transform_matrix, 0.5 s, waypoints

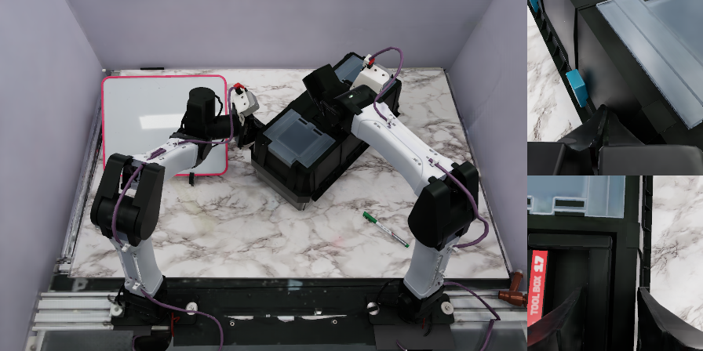R 418 -183 212, 63 -54 -56, -65 -76 0, 46. L 418 38 158, 29 -94 -19, -95 -31 3, 1. Camera -157 43 956, 48 0 -88, 0 -100 0
right matrix: 0.423 -0.648 0.634 0.418 -0.364 -0.762 -0.536 -0.183 0.830 -0.004 -0.558 0.212; gripper: 0.046
left matrix: 0.086 -0.952 0.294 0.418 -0.177 -0.305 -0.936 0.038 0.981 0.028 -0.194 0.158; gripper: 0.001

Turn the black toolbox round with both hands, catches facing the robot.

right matrix: 0.398 -0.348 0.849 0.443 -0.119 -0.937 -0.328 -0.182 0.910 0.029 -0.415 0.215; gripper: 0.039
left matrix: 0.077 -0.934 0.349 0.364 -0.149 -0.357 -0.922 0.013 0.986 0.019 -0.167 0.172; gripper: 0.000
